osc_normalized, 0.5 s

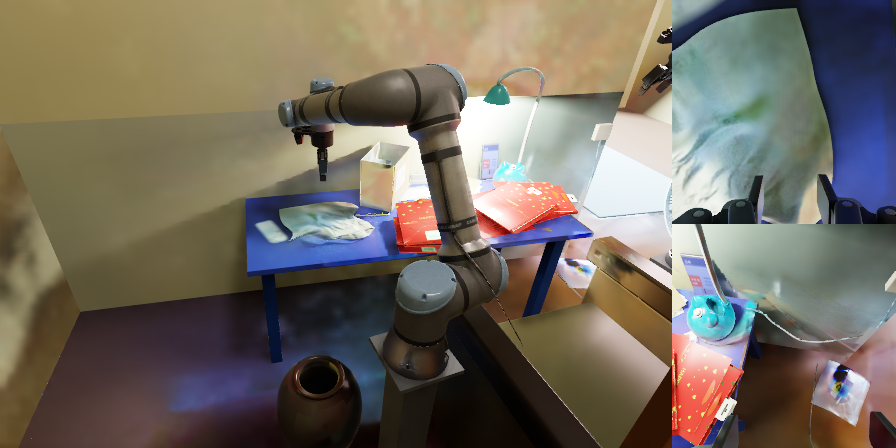R 370 -531 424, 48 2 -88, 3 -100 0, 88. L 701 462 143, 0 0 -100, 95 -31 0, 40. Camera -558 880 771, 80 -30 -53, -35 -94 0

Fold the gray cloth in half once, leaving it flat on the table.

[0.000, 0.000, 0.000, 0.000, 0.000, 0.000, -1.00, 0.210, -0.249, -0.563, 0.000, 0.003, 0.014, 0.08]
